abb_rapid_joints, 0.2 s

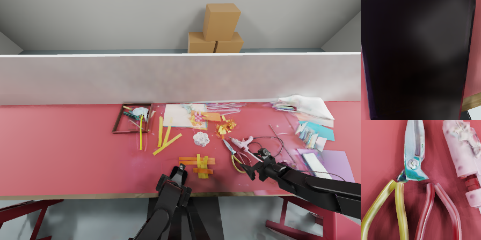R joints -1 75 78 -111 -54 -24 -6, 288 -329 75, 53 30 -79, 50 -87 1, 100. L joints -34 -7 -39 114 -14 14 -79, 172 54 47, 5 -3 -100, -41 -91 1, 98. Torso joints 32. Base. Camera 217 26 632, 49 0 -87, -1 -100 0
T_ROB_R: MoveAbsJ [-1.3,74.6,77.6,-111.4,-54.2,-24.2,-5.7], vmax, fine, tool0;
T_ROB_R: g_MoveTo 99.6;
T_ROB_L: MoveAbsJ [-34.0,-7.1,-39.0,113.8,-13.8,14.2,-79.1], vmax, fine, tool0;
T_ROB_L: g_MoveTo 98.2;
Set_torso [31.8];
Set_base [0.0,0.0,0.0];

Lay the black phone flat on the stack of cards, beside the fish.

T_ROB_R: g_MoveTo 100.0;
T_ROB_L: MoveAbsJ [-34.0,-7.0,-38.0,112.5,-13.4,12.6,-78.5], vmax, fine, tool0;
T_ROB_L: g_MoveTo 100.0;
